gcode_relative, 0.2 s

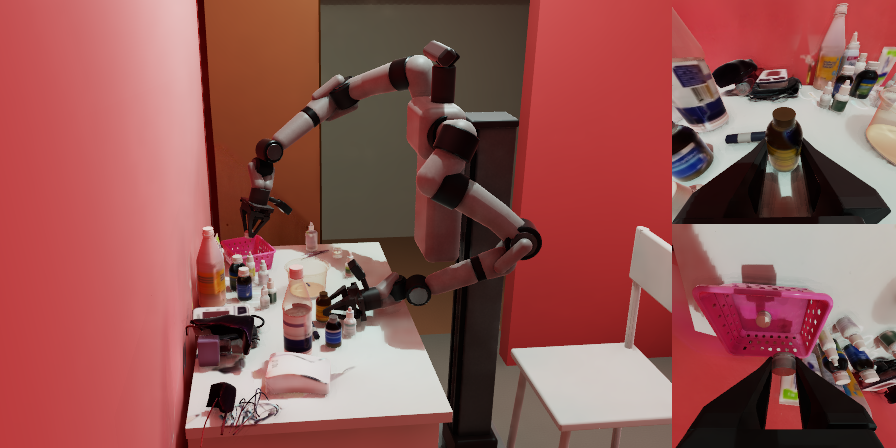R 493 -183 111, 28 14 -95, -43 90 0, 27. L 300 179 38, 99 7 -15, 7 -100 1, 37. Camera 425 1803 857, -9 -94 -34, -100 9 0

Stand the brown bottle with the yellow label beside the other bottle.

T1 G91 G1 X0.0 Y0.0 Z0.0 A0.0 B0.0 C0.0 S15.8
T2 G91 G1 X-0.6 Y0.4 Z-3.2 A0.0 B0.2 C0.0 S21.5
